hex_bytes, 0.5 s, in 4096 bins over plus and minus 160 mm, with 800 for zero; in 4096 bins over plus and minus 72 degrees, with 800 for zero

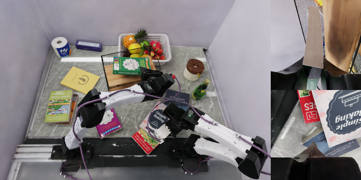R 228 878 310, -14 98 11, -62 -17 77, 0. L 60 729 557, -12 30 95, -4 95 -30, 21. Camera 973, 2 86 51, 100 -3 0

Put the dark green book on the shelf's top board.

7FA8078017FE7FB7FAFFF80485B8397FE8007F1FFF
